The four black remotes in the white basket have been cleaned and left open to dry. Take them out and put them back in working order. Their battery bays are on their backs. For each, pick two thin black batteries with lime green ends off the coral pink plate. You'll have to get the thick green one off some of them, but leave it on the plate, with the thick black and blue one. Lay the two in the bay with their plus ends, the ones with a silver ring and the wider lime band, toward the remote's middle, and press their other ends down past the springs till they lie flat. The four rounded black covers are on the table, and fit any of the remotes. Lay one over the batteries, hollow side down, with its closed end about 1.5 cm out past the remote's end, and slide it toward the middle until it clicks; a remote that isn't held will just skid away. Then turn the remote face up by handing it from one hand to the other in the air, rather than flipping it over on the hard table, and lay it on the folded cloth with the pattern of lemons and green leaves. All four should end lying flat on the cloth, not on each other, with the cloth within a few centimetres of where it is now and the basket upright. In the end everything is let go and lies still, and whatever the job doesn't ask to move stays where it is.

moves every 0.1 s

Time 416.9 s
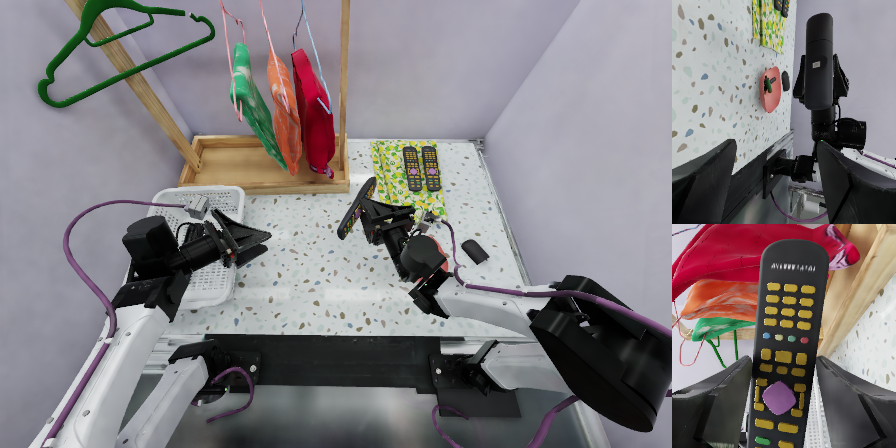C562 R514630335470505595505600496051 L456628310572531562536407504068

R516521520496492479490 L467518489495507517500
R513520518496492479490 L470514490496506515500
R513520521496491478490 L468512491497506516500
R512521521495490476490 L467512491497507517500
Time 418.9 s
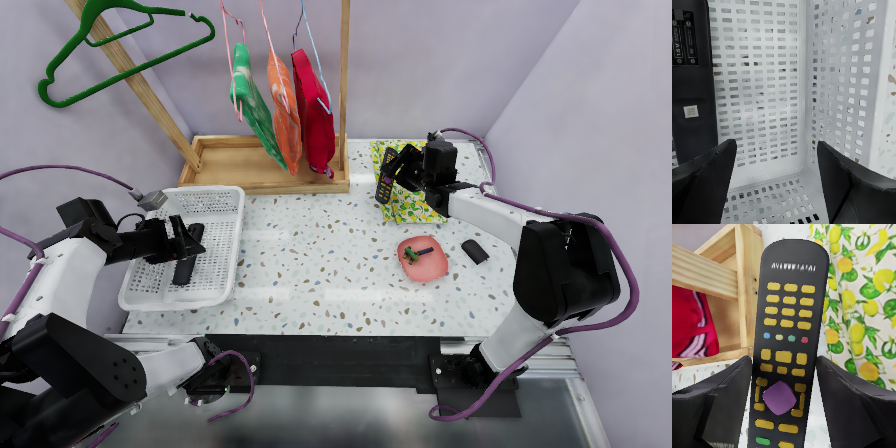C562 R537647378473548583582557494051 L401651313525580554595469502068

R513530526491493477490 L457520505499500520500
R515531527490494475490 L457524505498500520500
R515529524491495478490 L462523503498499518500
R518532526491495475490 L469526500497499516500
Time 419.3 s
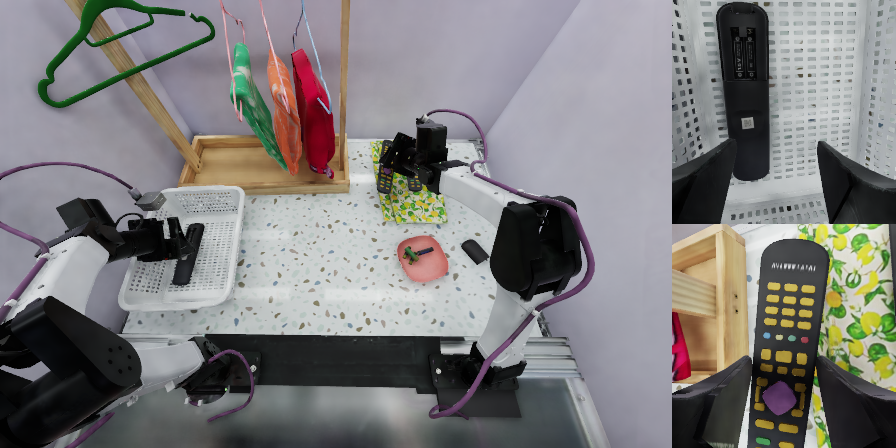C562 R538649388476555580591542498051 L391656316510583555599487501068

R520535526490495474490 L474526499498499514500
R519532522490496477490 L480521499498499511500
R519532519490496478490 L486515499498499507500
R519533512489497479490 L490508499498498504500
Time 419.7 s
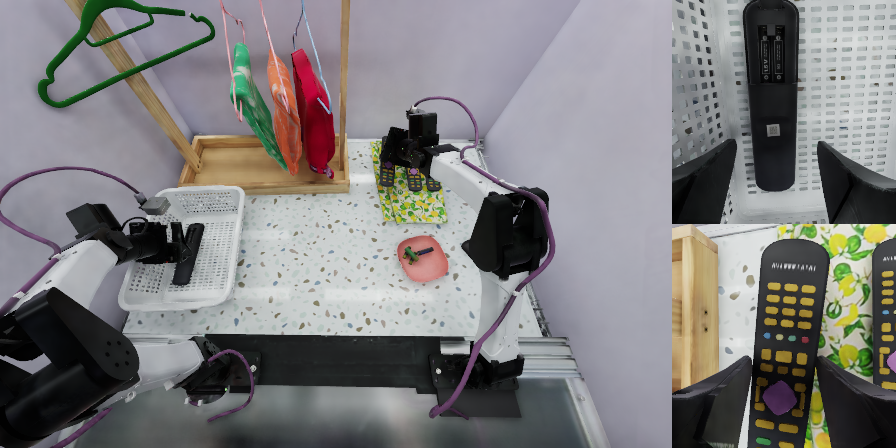C562 R540653398483561578597525501051 L386661316502584555600498500068

R518530514491497480490 L494505498
R517530512491497481490 L497506496
R516528503491498485490 L499506496
R515527500491499486490 L500506496
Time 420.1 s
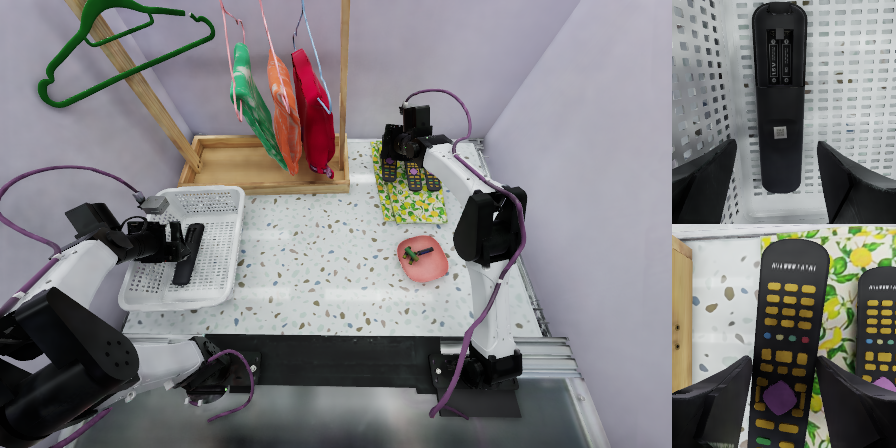C562 R542657404489564576599513504051 L385661316500584555600500501068

R513526498492499488490 L501506496
R512523501493499489490 L501505496
R510524501493499489490 L501503497
R510524500493499489490 L501501498
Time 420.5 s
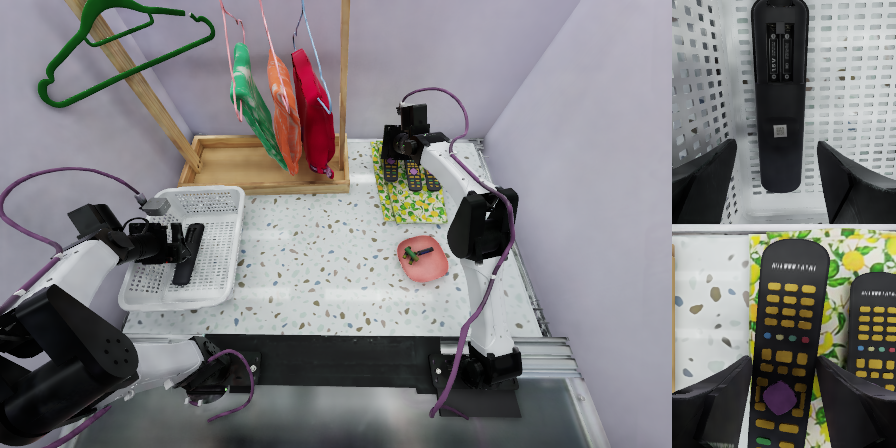C562 R543658406492566575600507504051 L385662316500584554600499501068

R510525499493499489490
R509524497493499490490
R508521495493499492490
R508519494494499494490
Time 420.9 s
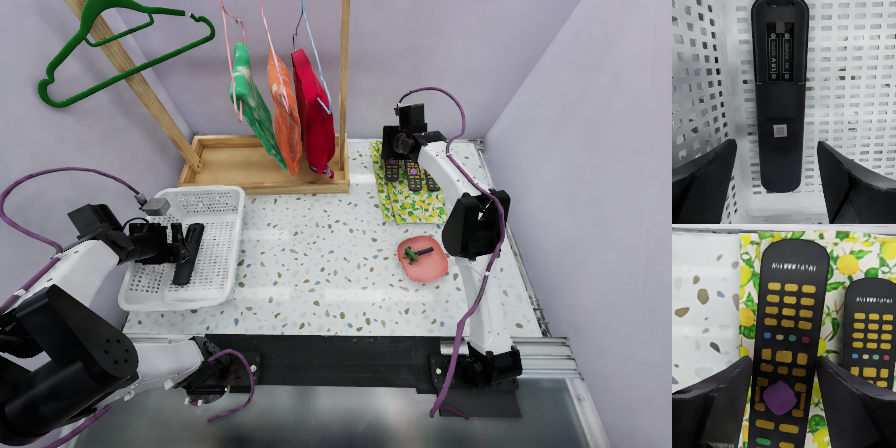C562 R544661407494567574600503505051 L385662316500584554600499501068

R508517493494500495490
R506516494495500495490
R505516494495500495490
R505515495496500496490
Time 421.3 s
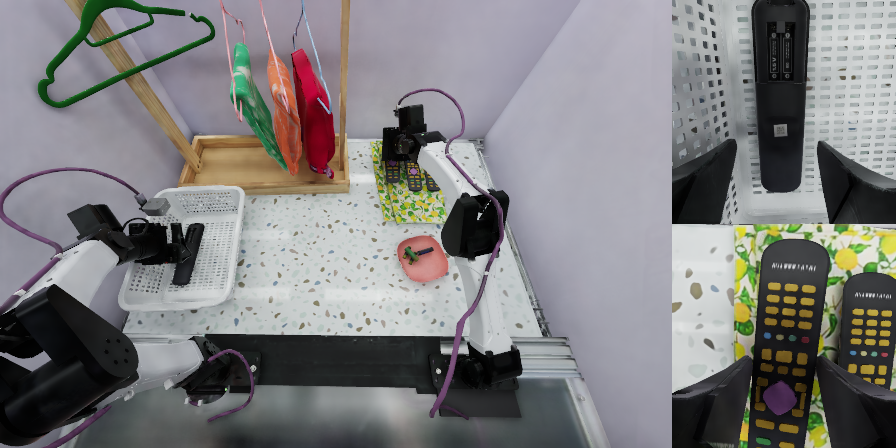C562 R545663406496569572600500505051 L384662316500585553600499502068

R504511496497500497490
R503505497
R501502499
hold
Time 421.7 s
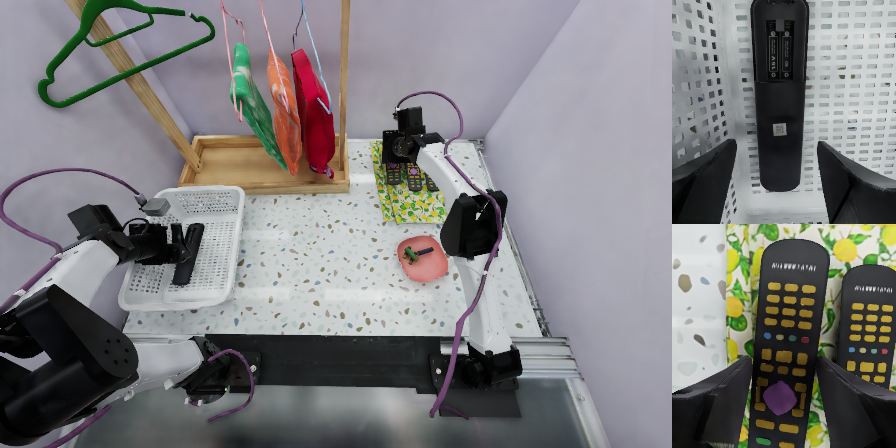C562 R546664406497571571600498505051 L385662315500585553600499502068

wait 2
R500504497501497500490
R500506495502493500490
R499506494503490501490
R497490497507488502490
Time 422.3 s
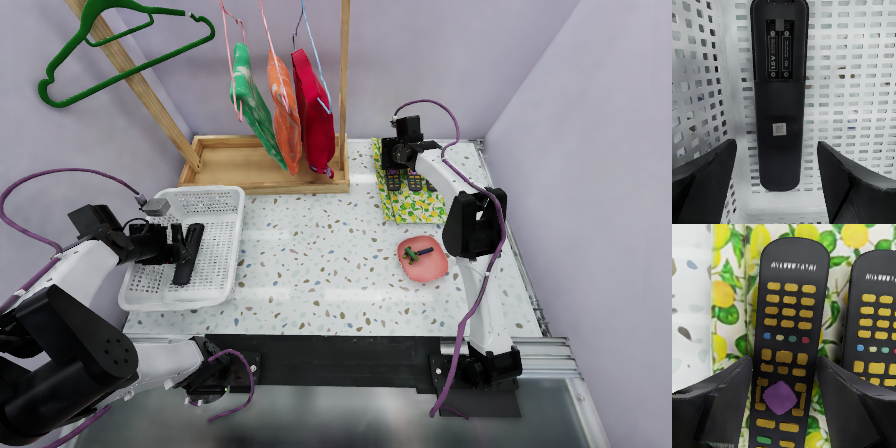C562 R546670404496571571599496509051 L385662315500585553600499502068

R497491498505490503490
R497494499504492502490
R498496500503495502490
R499498500502496502490
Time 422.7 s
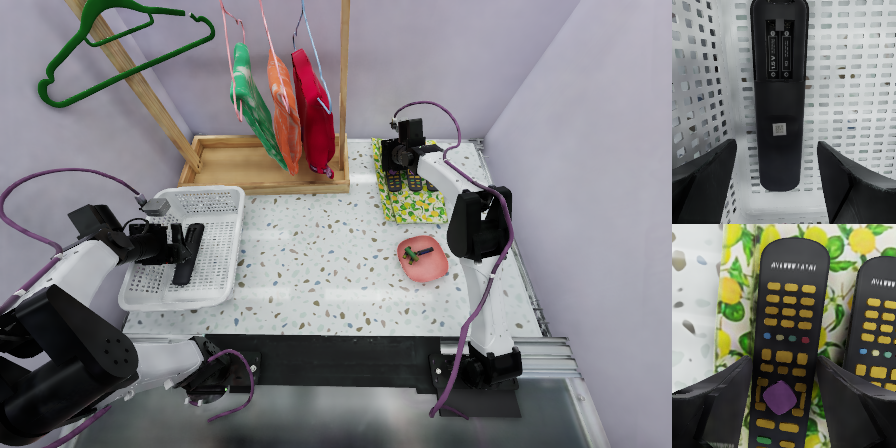C562 R546670404492569572599496514051 L385662315500585553600499502068

R499501499501497502490
R499503500501497502490
R500505500501497502490
R500505500500498502490
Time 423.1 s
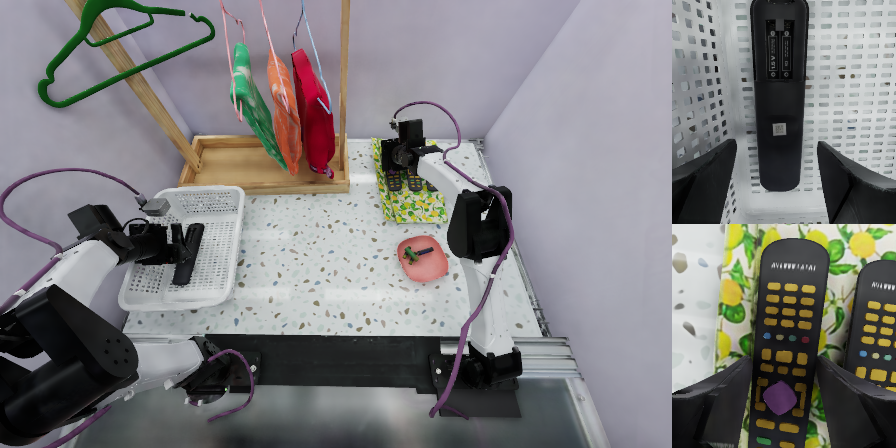C562 R546670404492568573599496515051 L385662315500585553600499502068

R500505499500498502490
R500505498499498502490
R500505498499498502490
R500505498499498502516
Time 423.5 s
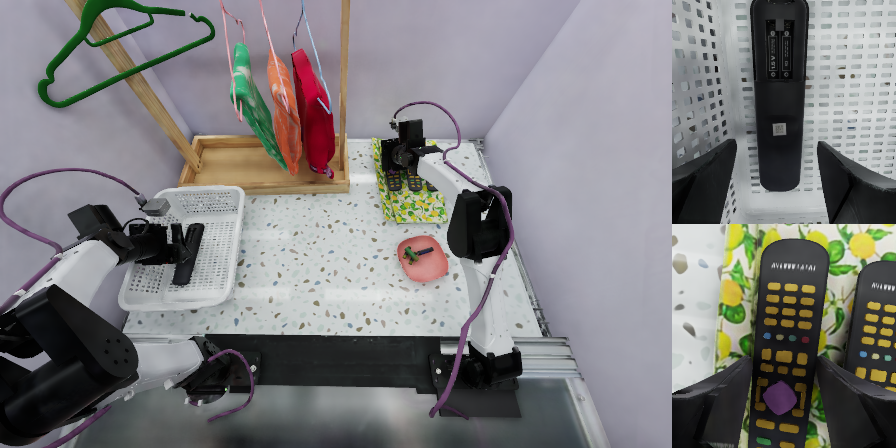C562 R546670404492567573599496515051 L385662315500585553600499502068

R500505498499498502516
R500505498499498502515
R500503498
hold
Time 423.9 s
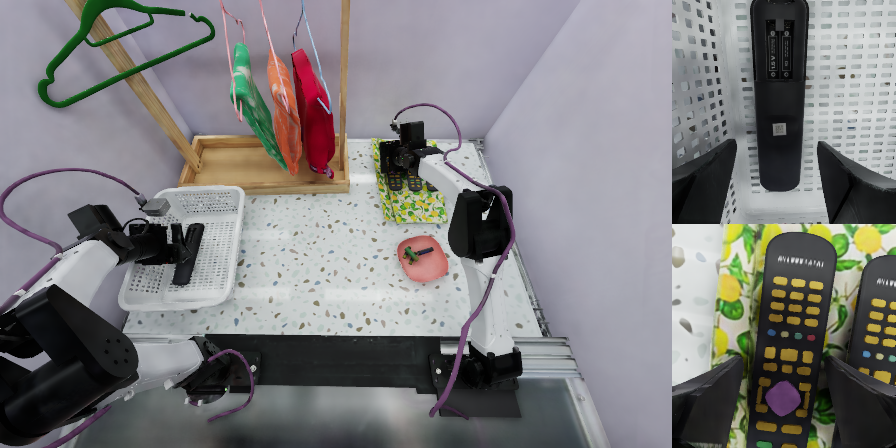C562 R546672404490568573599497517065 L385662315500585553600499502068

R499498500
R498498500
R499498500
hold
hold
R500498500
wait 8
L500502503504501501500
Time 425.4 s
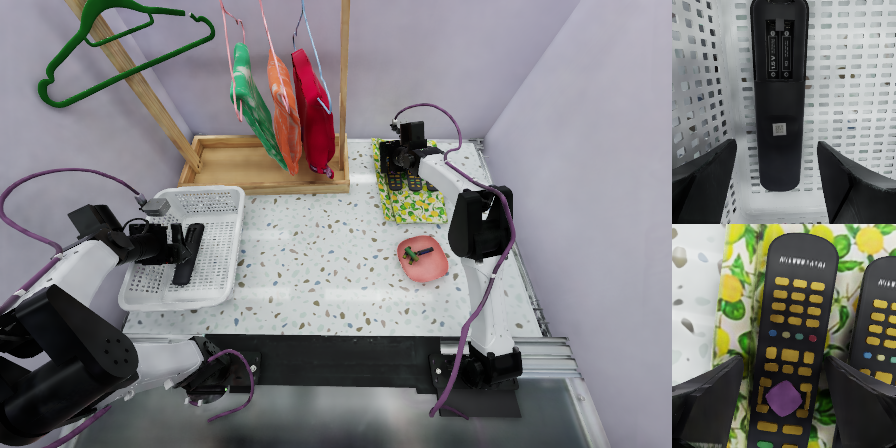C562 R546671404489568573599498517065 L385663315500585553600499502068

L501505506507501501500
L501505510511501502500
L499501516514501504500
L496496521517501505500
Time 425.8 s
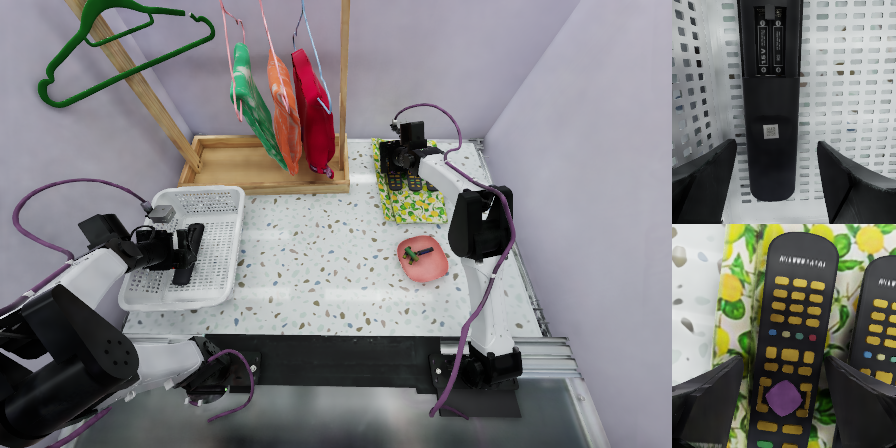C562 R546672404489568572599498517065 L387667314501583556600498502068

L495494523518501506500
R499498500 L495497520515501505500
R499498500 L495500516511501504500
R499498500 L495497514509501503500
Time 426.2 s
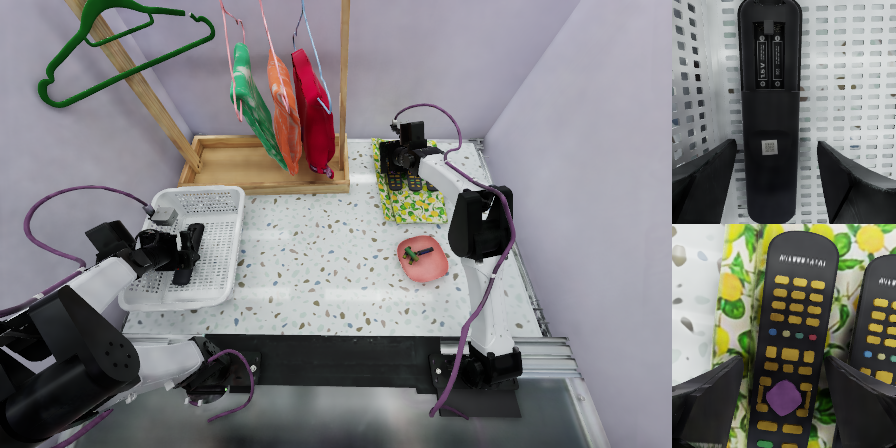C562 R546672404489568572599498517065 L387669317498577563600501502068

R499498500 L495500513507501502500
L496504510505501501500
R500498501 L497505508504501501500
L498508507
